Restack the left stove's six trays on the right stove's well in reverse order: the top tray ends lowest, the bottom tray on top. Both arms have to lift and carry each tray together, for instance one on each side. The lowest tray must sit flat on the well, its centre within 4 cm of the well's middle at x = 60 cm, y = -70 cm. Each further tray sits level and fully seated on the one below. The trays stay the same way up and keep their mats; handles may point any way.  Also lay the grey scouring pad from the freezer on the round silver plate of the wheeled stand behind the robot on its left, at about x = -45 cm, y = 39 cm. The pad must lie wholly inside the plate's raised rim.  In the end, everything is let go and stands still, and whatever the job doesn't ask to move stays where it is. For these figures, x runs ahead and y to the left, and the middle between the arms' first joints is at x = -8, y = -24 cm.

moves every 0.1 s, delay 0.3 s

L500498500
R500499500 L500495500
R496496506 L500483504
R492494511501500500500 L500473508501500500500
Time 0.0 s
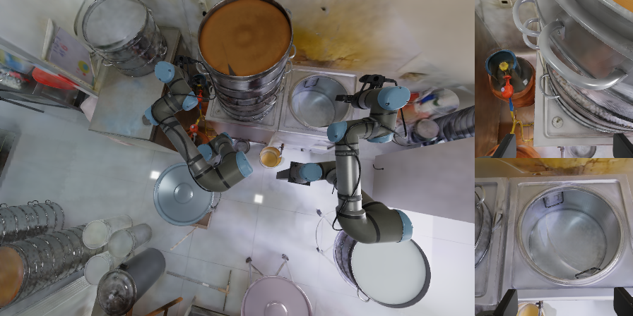C580 R619700355508588547598501481088 L418699392510588547598500480088

R482490525502499500460 L501459518502499500460
R475488534503499499460 L502453524503498499460
R465485547504498499460 L504454533504498499460
R460484553505498499471 L504460537505498499469
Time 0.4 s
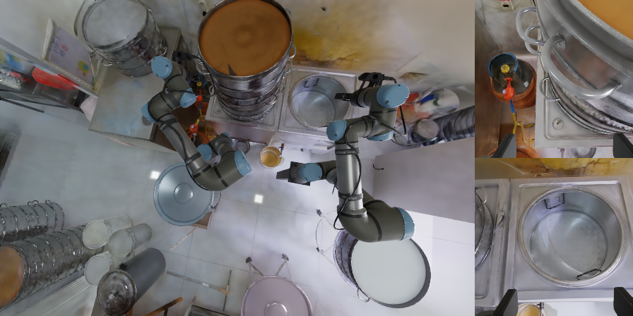C580 R617699358508588548598501482087 L418693394510587548598500480087

R457484558505498500487 L504474541505498500485
R457484558505498499494 L503484542505498499493
R457484558505498499500 L503495542505498499500
R457484558506498499500 L503497542505498499500
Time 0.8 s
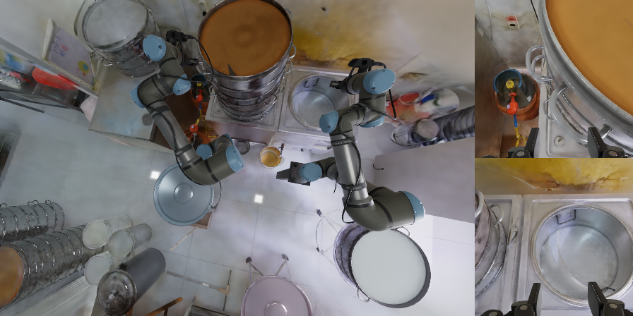C580 R605694374508585552599501484044 L419677405509584553598500482044

R457484559505498500500 L504499541505498500500
R456484559505498499500 L504499541505498500500
R456484559505498499500 L504499541505498499500
R456485558505499499500 L504499542505497499500
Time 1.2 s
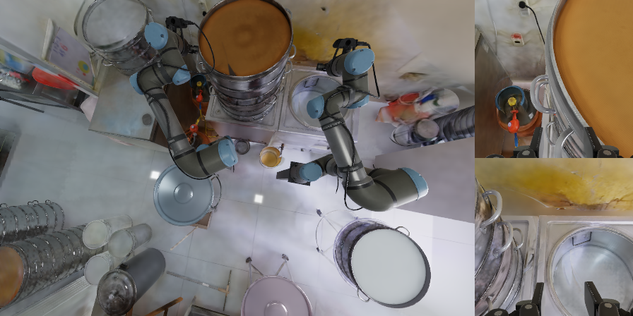C580 R589688396507581558599501486040 L420675421509581558599500485041

R457485558505498499500 L504499542505497499500
R456485558505498499500 L504499542505498499500
R457485557505498499500 L503499541505498499500
R458485557505498500500 L504499540505498499500
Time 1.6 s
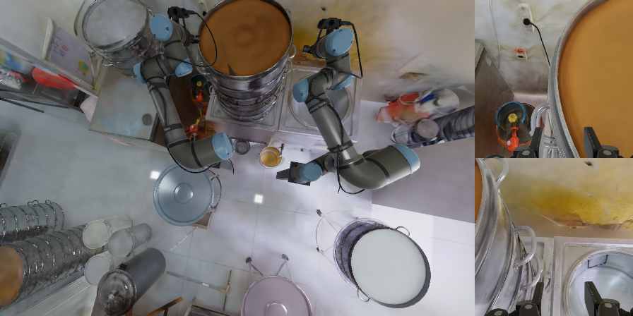C580 R573682417507577563599500488040 L421675436507577563599500488041

R464487549504499500500 L503499534504498500500
R469490542504499499500 L503499529504499500500
R480494526 L502499519
R487496517 L502499513
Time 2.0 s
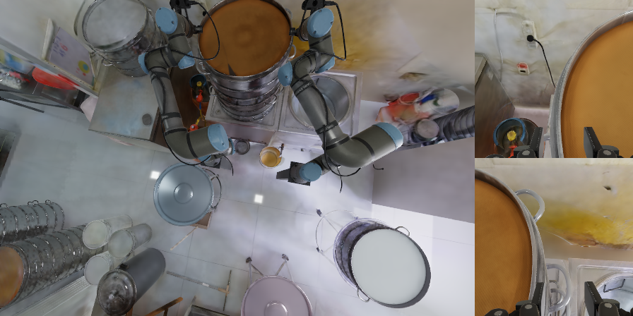C580 R558677438506573568600500491040 L422674451506573568600500491041

R495498506 L500499505
R497499503 L500499503
hold
hold
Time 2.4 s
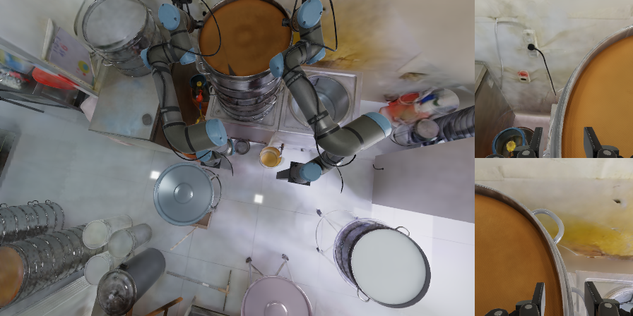C580 R551674447506571570600500491040 L423674457506571570600500492041

R499508498 L500506498
R499515497 L501513496
R500523495 L501522495
R500523495 L501523495
R500521496 L500521496
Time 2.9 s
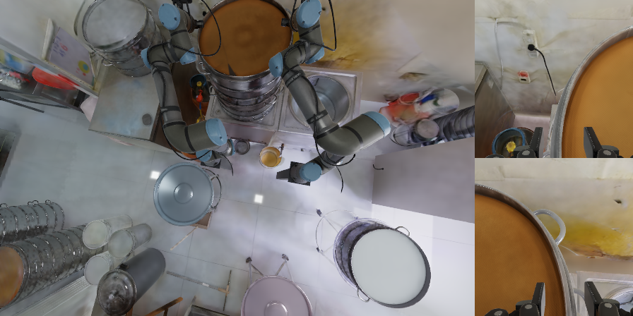C580 R550676447506571570600500491040 L423676458506571570600500492041

R500517498 L500516498
R500510499501499500486 L500509500501499500486
R500505500501499500486 L500505500500499500486
R500500500500499500461 L500501499500500500460
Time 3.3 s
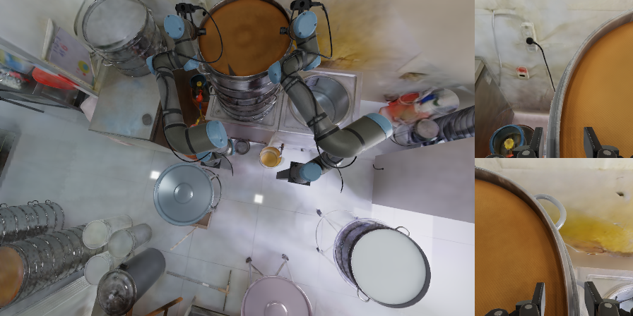C580 R550684446506571570600500491040 L423684456506571570600500492041

R500500500500500500473 L500500499500500500473
R500500500500500500475 L500499500501500500474
R500500500500500500492 L500500500500500500490
R499501499500500500493 L502500499500501500493
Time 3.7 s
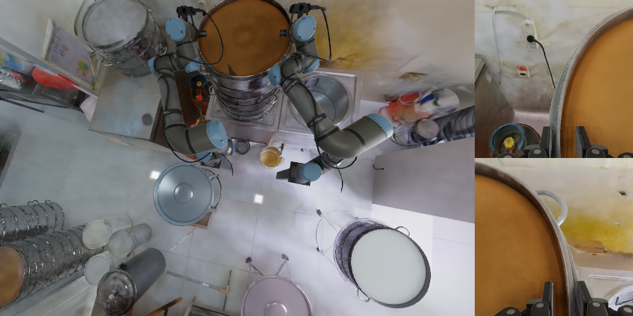C580 R550686446506571570600500492017 L423686456505571570600500492018

R499501499500500500493 L502500499500501500493
R499500500500500501493 L502500500500500499493
hold
hold
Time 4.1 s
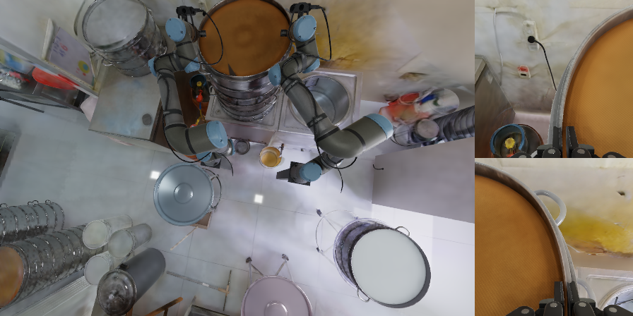C580 R550686446506571571600500492007 L423686456505571570600500493007

hold
hold
hold
hold
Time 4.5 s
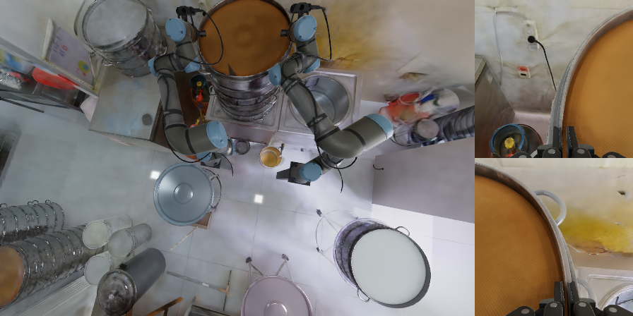C580 R550686446506571571600500492007 L423686456505571570600500493007

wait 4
R499498500 L501497500
R500495500 L500495500
R500484500 L500484500
R500473501 L500473501
R502468501 L502467501
R504471500 L504471500
R516481498 L516481498
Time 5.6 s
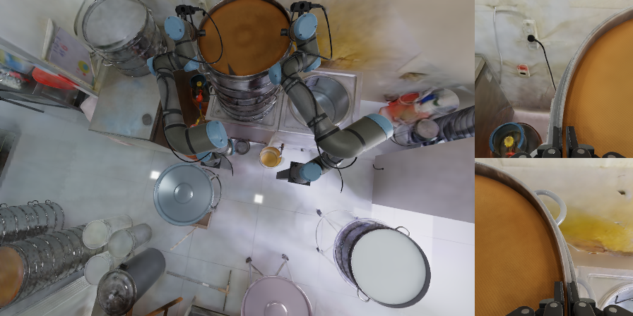C580 R550684446506571570600500492007 L423683456505571570600500493007

R526488497 L527488496
R545495493 L546495493
R556495491 L557495491
R568496489 L568495489
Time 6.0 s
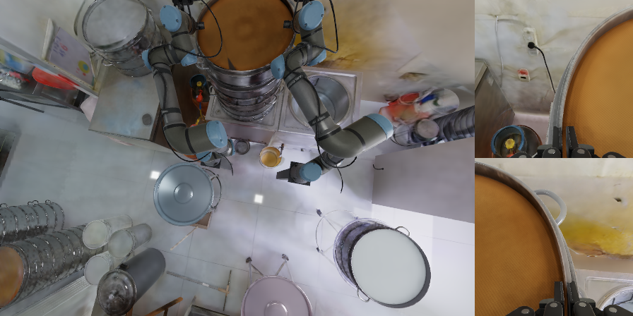C580 R553675445506571570600500492007 L426675455505571570600500493007

R570496489 L571496489
R572496488 L573496490
R572495488 L573496490
R572495488 L572496489
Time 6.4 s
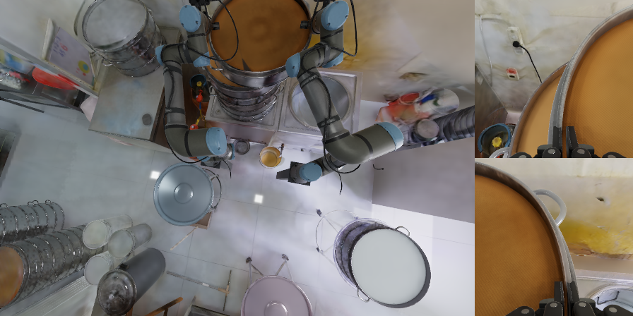C580 R574675442506571570600500492007 L446675452505572570600500493007

R572496488 L573496489
R572496488 L573497489
R572496488 L573497489
R572496488 L572497488
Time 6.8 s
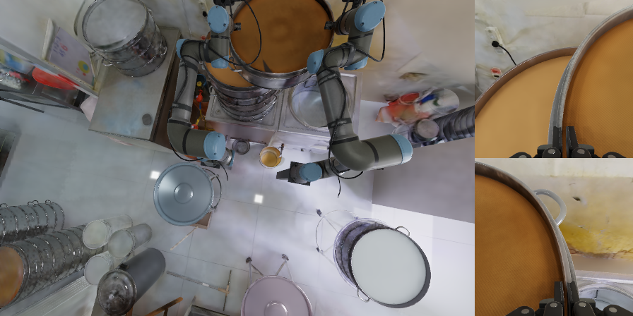C580 R600675438505571570600500492007 L473675448505571570600500493007

R572496489 L572497488
R572496489 L572497489
R572496489 L573497489
R572496489 L573498489
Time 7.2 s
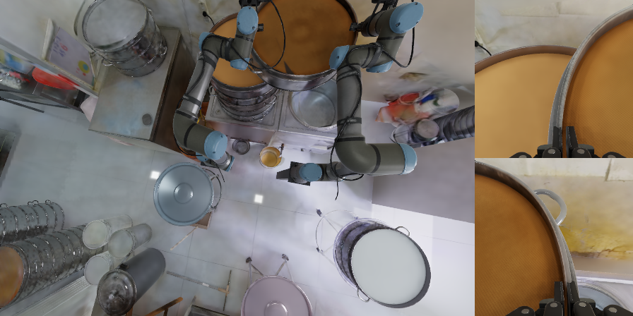C580 R627675434505571570600500492007 L499674444505571570600500493007

R572497489 L573498489
R572497489 L572498488
R572497489 L572497488
R572497490 L572498487
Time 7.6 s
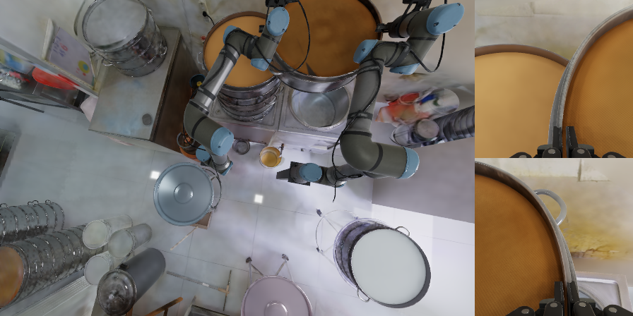C580 R654675430505571570600501492007 L526674440505571570600500493007

R572497491501499499494 L572498487
R570497494501498499494 L570498484501498500493
R569497496501497499494 L568498482501497500493
R557504502500495500494 L557505479501495500493
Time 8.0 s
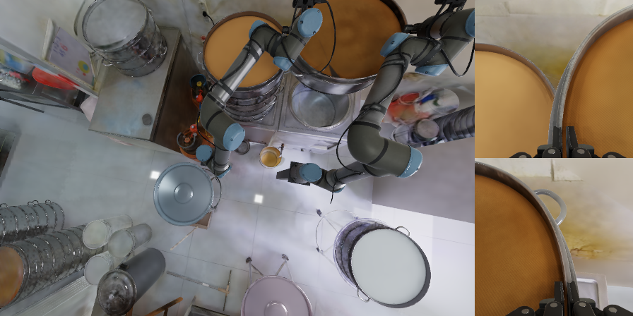C580 R680675426505571570600501492007 L552674436505571570600500493007

R547510506500494500494 L547511479500494499493
R527527513500492500494 L528527478500492500493
R515538517501491500494 L517539478500491499493
R503555521501490500494 L506556476501491500493
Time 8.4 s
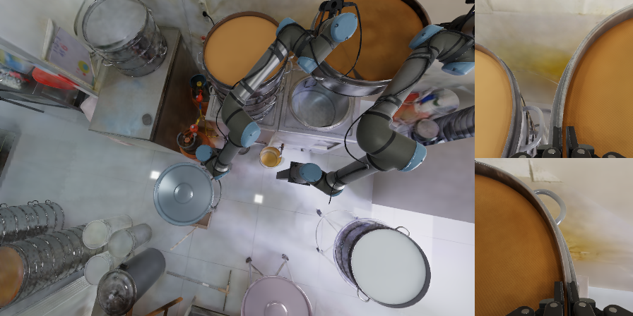C580 R703676425502571570600500497007 L575676429502571570600501497007

R499563523501489500494 L503559476501490499494
R496570523501489500494 L502566475501490499494
R495570524501489500494 L503566476501489499494
R494570524501489500494 L504567476501490499494
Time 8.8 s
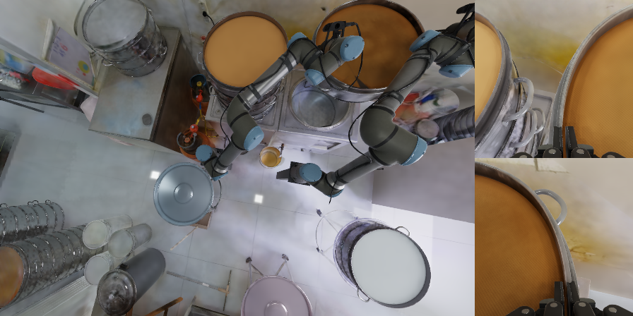C580 R709692431494571570600500508007 L581693421493571570600501509006

R493570525501489500494 L505566476501490499494
R492571524500489499494 L506570477501490499494
R492571523500490500494 L506570478501489499494
R492571521500490500494 L507571480501490500494
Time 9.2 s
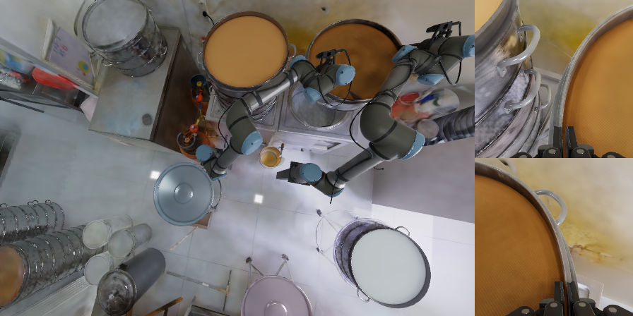C580 R708719440484571569598501522007 L582718412484571569598501522006

R491571520501491500494 L507571481500491500494
R492571517501492500494 L506572484500493500494
R492571515501493500494 L506571486500494499494
R494571511501495500494 L505571490501495499494
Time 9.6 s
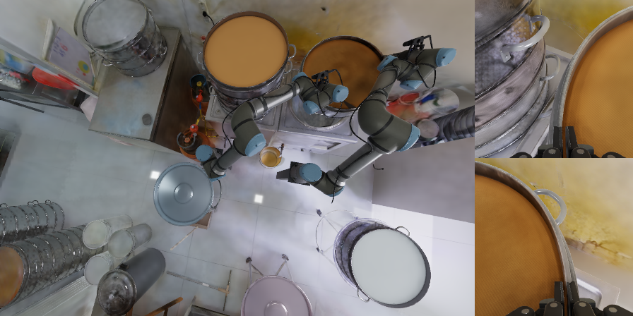C580 R705746447476571566594501534007 L584745404475571566594501535006

R495570509501496500494 L505571492501496500494
R496570505 L503570496
R497569504 L502569498
R497559502 L501559500
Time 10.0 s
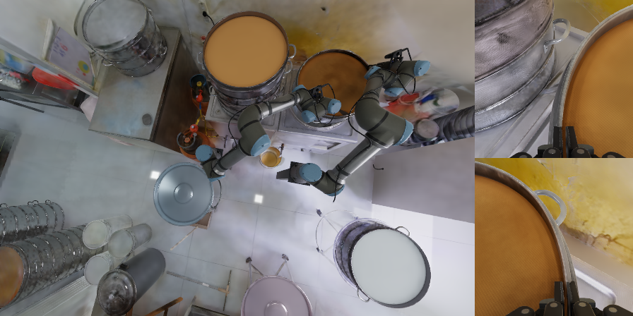C580 R703773452471571564591500541007 L586772400470571564591501542006

R498550502 L502550500
R498531501 L502531500
R498520501 L502519500
R498506502 L502505500
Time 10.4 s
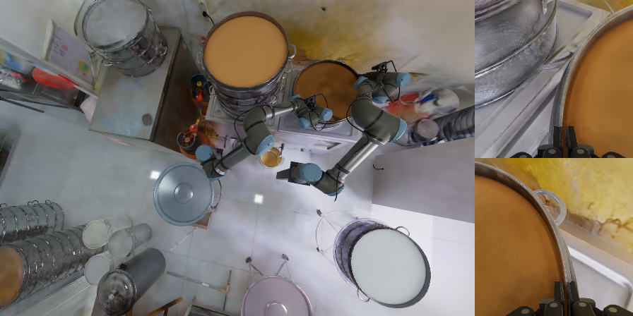C580 R703797453470571564591501542007 L586796399469571564590501543006

R498503502 L502501500
R498499502 L502498500
R498498502 L502498501
R498498502 L502498501
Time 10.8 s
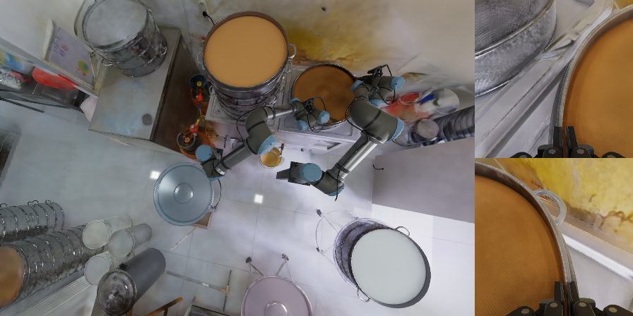C580 R703804453470571564591501542007 L586804399469571564590501543006

R498498502 L502498501
R498498502 L502497501
R498498502 L502497501
R498498502 L502498501
R498498502 L502498501
R498498502 L502497501
R498498502 L502497501
R498498502 L502497501
R499499500 L502499499
R500501498 L502500498
R501503497 L502501497
R501503497 L503502497
R501505499 L503505498
R501507499 L502507499
R501508500 L502507500
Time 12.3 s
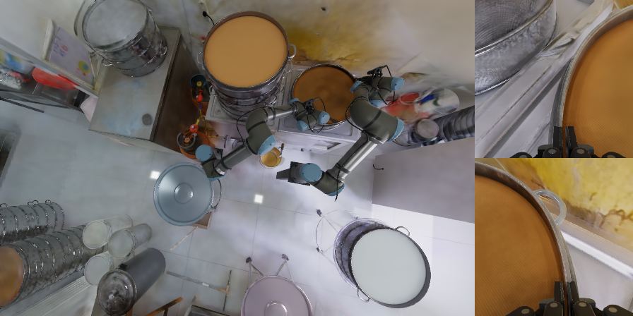C580 R703805452470571564591501542007 L586804398469571564590501543006

R500505501 L502506501
R500504501 L502505500
R500503502 L502504500
R500502501 L502501500
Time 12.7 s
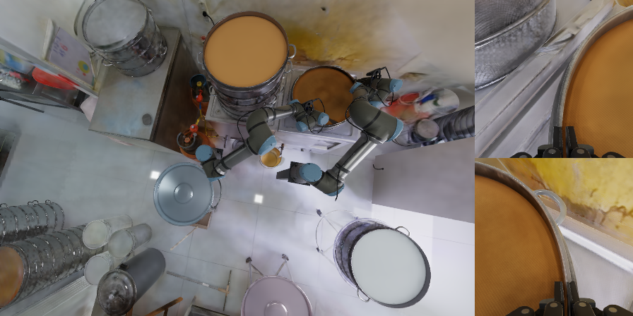C580 R703808451470571564591501542007 L587807397469571564590501543006

L501500501
R500501500500499500529 L501500500500500500529
R500501500500499500529 L501500500500500500529
R500501500500499500528 L501500500500500500529
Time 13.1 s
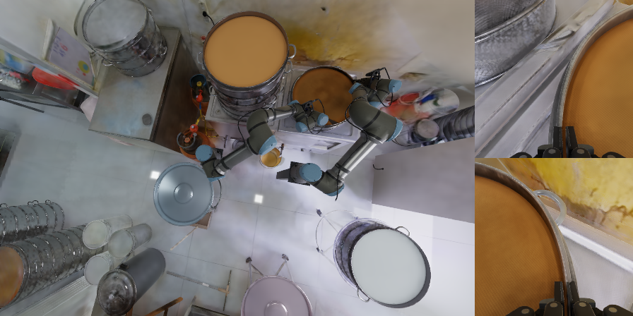C580 R703809452470571564591501542007 L587809397469571564590501543006

R500501500500500500517 L500501500500500500518
L500501500500500500505
hold
hold
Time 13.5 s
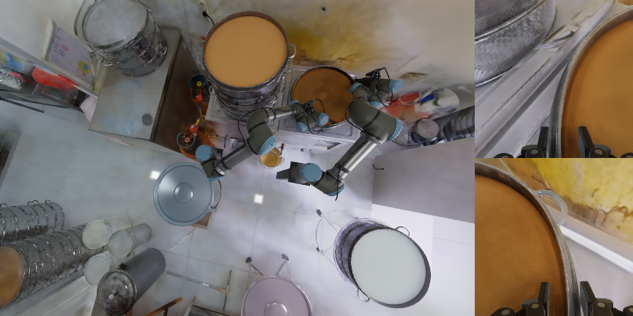C580 R703810452469571564590501543033 L587809397469571564590501543033

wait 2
R500499500 L500498500
R500498500 L500496500
R501493500 L500487501
R501487499 L500476502
R502476497500502499505 L500459504500501499505
R503469495500503499505 L499449506500503499505
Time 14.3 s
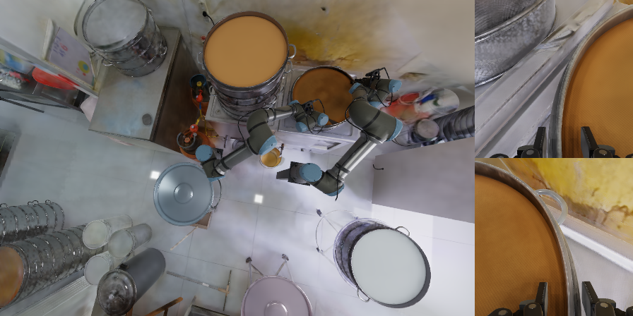C580 R703810452469571564590501543035 L587809397469571564590501543035

R504465492500505500505 L497438509500504499505
R505463491501505500500 L495435511500505500500
R506461488501506500500 L494432513500505500500
R506460488501506499500 L494432514500506500500
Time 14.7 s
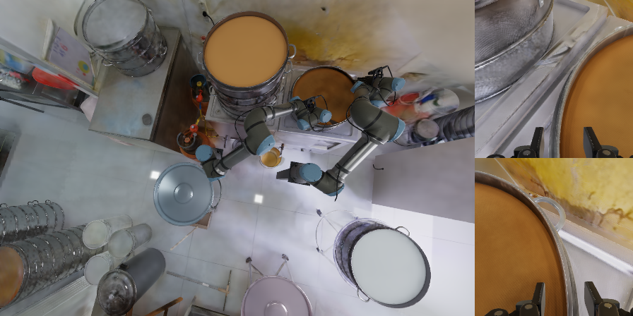C580 R703802450471571564591501541040 L587795398471571564591500541040

R505460487500506500500 L495432514500506500500
R505460487500507500500 L496431515500506500500
R505461486500507500500 L496431515500506500500
R505461486500507500500 L496431515500506499500
